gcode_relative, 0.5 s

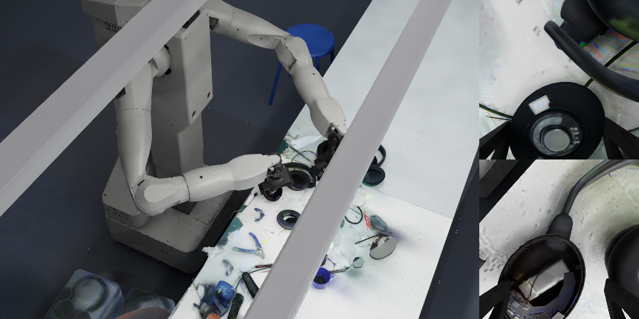R 516 -125 43, -6 28 -96, 72 67 15, 80. L 671 36 16, -5 -11 -99, -93 38 0, 76. Base. Camera 1026 -1424 1813, -30 58 -76, 89 45 0

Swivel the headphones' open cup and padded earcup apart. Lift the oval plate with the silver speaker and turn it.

T1 G91 G1 X1.8 Y-6.7 Z35.2 A2.3 B1.4 C-0.4 S89.9
T2 G91 G1 X-3.8 Y-9.5 Z69.5 A-3.4 B0.9 C1.4 S71.3
